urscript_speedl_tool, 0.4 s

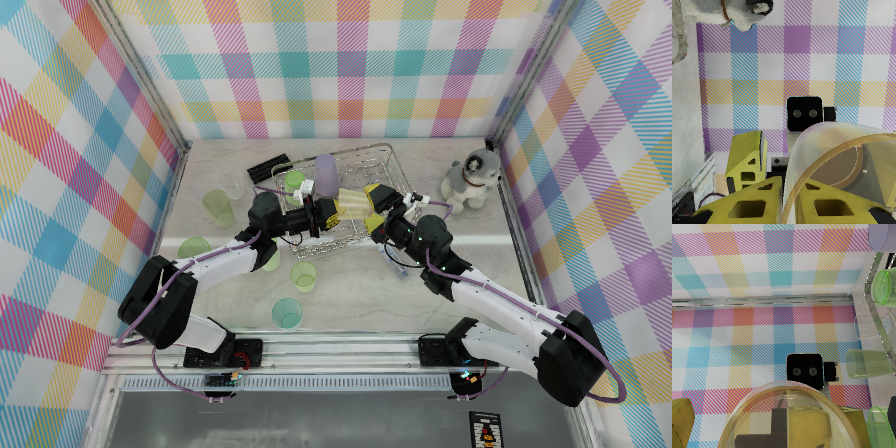R 64 671 449, -66 2 75, 1 100 -2, 91. L 4 700 445, 97 2 26, 1 -100 2, 5. Camera 960, -1 86 50, 100 1 0

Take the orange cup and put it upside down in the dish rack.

speedl(in_tool([0.000, -0.003, 0.000, 0.01, 0.00, 0.00]), a=5) # right
rq_move(205) # right
speedl(in_tool([-0.003, 0.001, -0.002, 0.01, -0.04, -0.02]), a=5) # left
rq_move(255) # left
